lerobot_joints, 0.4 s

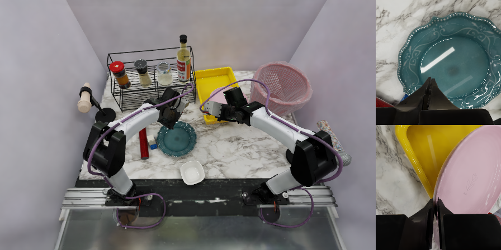R joints 27 90 65 -29 2 -58, 364 -153 118, 52 24 -82, 85 -15 50, 7. L joints -30 99 71 -38 3 6, 322 119 77, 33 -24 -91, -59 -80 0, 0. Camera -113 44 852, 49 -1 -87, -1 -100 0
{"right_j1.pos": 27.3, "right_j2.pos": 89.9, "right_j3.pos": 64.6, "right_j4.pos": -29.0, "right_j5.pos": 1.8, "right_j6.pos": -58.3, "right_grip.pos": 8, "left_j1.pos": -29.6, "left_j2.pos": 98.8, "left_j3.pos": 71.2, "left_j4.pos": -38.5, "left_j5.pos": 2.8, "left_j6.pos": 6.2, "left_grip.pos": 0}

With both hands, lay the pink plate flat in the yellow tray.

{"right_j1.pos": 19.2, "right_j2.pos": 103.9, "right_j3.pos": 80.2, "right_j4.pos": -27.8, "right_j5.pos": -12.2, "right_j6.pos": -75.9, "right_grip.pos": 0, "left_j1.pos": -29.6, "left_j2.pos": 99.1, "left_j3.pos": 71.1, "left_j4.pos": -37.9, "left_j5.pos": 2.7, "left_j6.pos": 6.1, "left_grip.pos": 0}
